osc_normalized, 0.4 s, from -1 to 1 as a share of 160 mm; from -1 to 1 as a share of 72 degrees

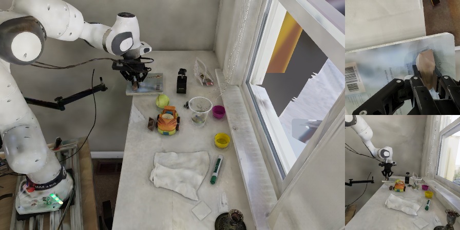R 423 325 28, 0 0 -100, -89 46 0, 21. Camera 300 -603 742, 22 67 -71, 95 -32 0

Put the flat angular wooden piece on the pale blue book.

[0.003, 0.001, 0.006, 0.001, 0.000, 0.000, 0.15]
